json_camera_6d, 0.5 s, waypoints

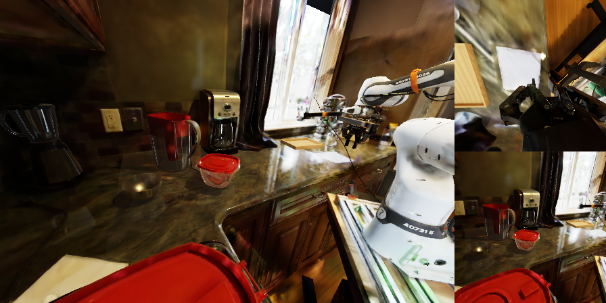R 695 -35 866, -5 93 36, 30 36 -88, 37. Camera 362, 4 -93 -37
{"arm": {"position": [0.695, -0.035, 0.866], "rotation": [0.953, -0.063, 0.295, 0.297, 0.363, -0.883], "gripper": 0.037}}

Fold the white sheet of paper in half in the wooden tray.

{"arm": {"position": [0.692, 0.051, 0.893], "rotation": [0.954, -0.070, 0.292, 0.297, 0.364, -0.883], "gripper": 0.037}}
